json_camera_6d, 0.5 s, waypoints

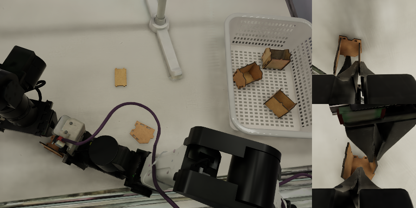R -233 99 680, -92 -26 31, 36 -86 37, 0. L -249 64 670, -7 37 93, 20 -91 38, 2. Camera 719, 9 -37 -93
{"right": {"position": [-0.233, 0.099, 0.680], "rotation": [-0.169, -0.450, -0.877, 0.365, -0.855, 0.368], "gripper": 0.000}, "left": {"position": [-0.249, 0.064, 0.670], "rotation": [-0.978, -0.208, 0.009, 0.196, -0.905, 0.377], "gripper": 0.002}}

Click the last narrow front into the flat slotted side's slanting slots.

{"right": {"position": [-0.206, 0.098, 0.650], "rotation": [-0.197, -0.455, -0.868, 0.365, -0.856, 0.365], "gripper": 0.000}, "left": {"position": [-0.249, 0.064, 0.670], "rotation": [-0.978, -0.208, 0.010, 0.196, -0.905, 0.377], "gripper": 0.000}}
